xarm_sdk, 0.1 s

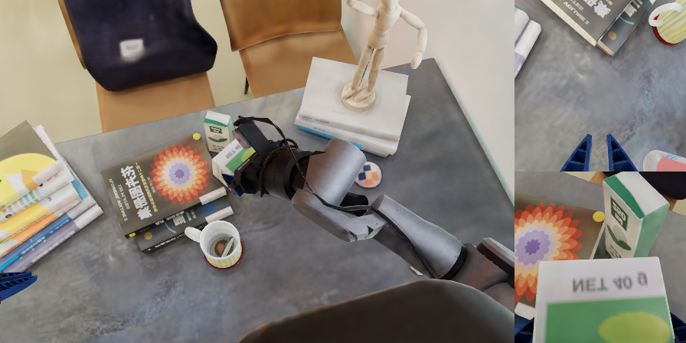R 488 -43 113, 57 39 -72, 52 -86 -6, 81. L 342 365 189, 20 -57 -80, -63 -70 34, 11. Camera 141 15 902, 37 -10 -92, -26 -97 0
right.set_servo_cartesian([487.7, -42.9, 113.0, -175.4, -43.6, 27.9])
right.set_gripper_position(680)
left.set_servo_cartesian([341.6, 365.1, 189.4, 156.8, -29.7, -30.3])
left.set_gripper_position(97)

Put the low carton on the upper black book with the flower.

right.set_servo_cartesian([495.2, 24.6, 131.4, -176.6, -43.0, 36.6])
right.set_gripper_position(590)
left.set_servo_cartesian([341.7, 364.9, 189.3, 156.8, -29.7, -30.3])
left.set_gripper_position(94)
